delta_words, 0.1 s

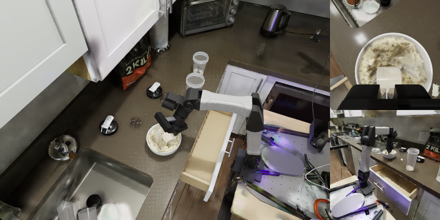R 53 859 528, -37 90 -22, -52 0 86, 2. Camera 928, 0 79 62, 100 0 0

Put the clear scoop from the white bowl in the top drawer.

R right 1 up 6 tipleft 1 close 2
